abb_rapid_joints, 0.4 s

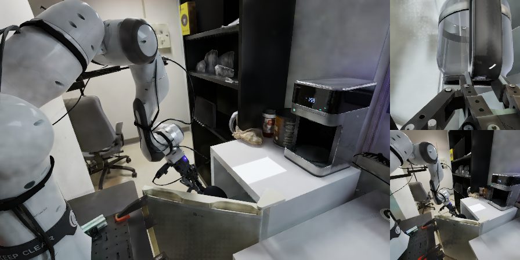R joints 41 57 0 -109 -71 142 151, 457 271 -73, 39 -43 -81, 70 71 -4, 30. Camera 200 -380 528, 34 85 -41, 91 -40 -7
MoveAbsJ [40.7,56.5,0.1,-109.5,-71.4,142.4,151.0], vmax, fine, tool0;
g_MoveTo 30.4;

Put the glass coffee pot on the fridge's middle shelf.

MoveAbsJ [41.2,69.8,-2.2,-94.0,-72.6,142.5,150.9], vmax, fine, tool0;
g_MoveTo 0.0;
